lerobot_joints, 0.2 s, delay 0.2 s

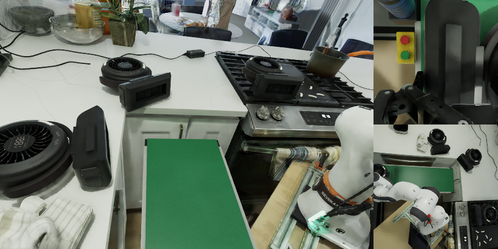R joints 73 22 31 -122 -8 152 148, -169 606 -18, -19 17 -97, 65 76 1, 89. Camera 180 637 486, 44 -64 -63, -74 -66 15
{"j1.pos": 72.7, "j2.pos": 22.4, "j3.pos": 31.2, "j4.pos": -121.6, "j5.pos": -8.4, "j6.pos": 152.1, "j7.pos": 147.9, "grip.pos": 100}

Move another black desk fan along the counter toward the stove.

{"j1.pos": 70.8, "j2.pos": 17.4, "j3.pos": 32.7, "j4.pos": -122.6, "j5.pos": -1.9, "j6.pos": 148.5, "j7.pos": 142.7, "grip.pos": 100}
